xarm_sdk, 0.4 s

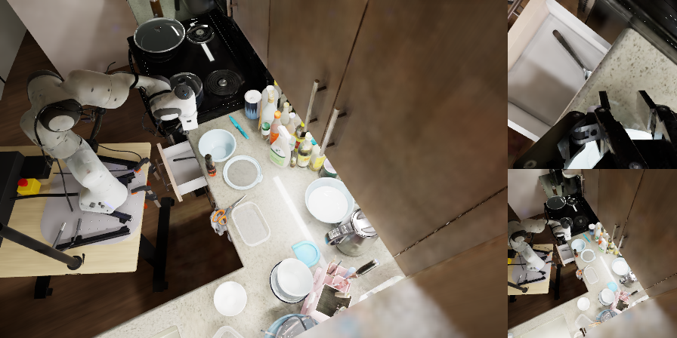R 383 252 139, -12 19 -97, 53 84 10, 34. Camera 629 -678 1432, 3 47 -88, 100 -7 0
arm.set_servo_cartesian([383.2, 252.3, 139.5, 174.0, -11.8, 149.2])
arm.set_gripper_position(326)

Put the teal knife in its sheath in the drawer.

arm.set_servo_cartesian([533.6, 302.3, 133.0, 179.7, -2.7, 128.1])
arm.set_gripper_position(455)
